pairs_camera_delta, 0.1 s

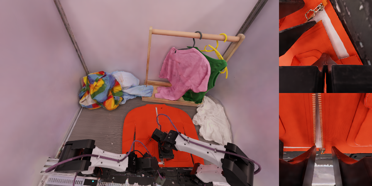R 158 416 696, -1 67 75, 100 1 0, 32. L 78 416 699, 60 36 71, -49 87 -2, 0. Camera 832, 1 -65 -76

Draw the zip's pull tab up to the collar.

R: position x=+0 y=+0 z=+0 rotation rx=-0.1 ry=+0.0 rz=+0.0 grip=-1 | L: position x=+0 y=+0 z=+0 rotation rx=+0.0 ry=-0.1 rz=+0.0
